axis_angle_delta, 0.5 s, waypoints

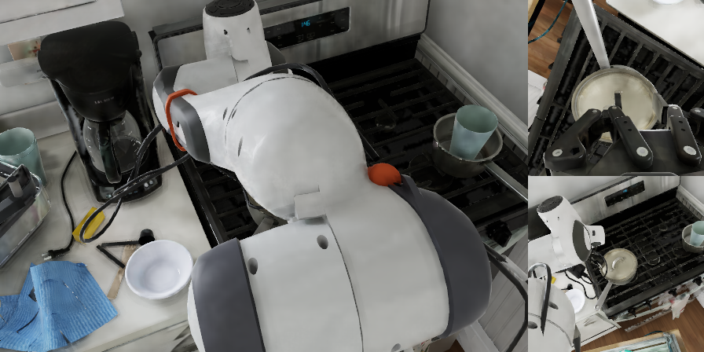R 410 -1 239, 4 -7 -100, 78 63 -1, 44. Camera -243 115 969, 64 -14 -76, -22 -98 -1

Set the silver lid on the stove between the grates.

position: 2.8 -9.2 0.2; rotation: 0.35 0.13 -0.93 10.9; gripper: 4.5
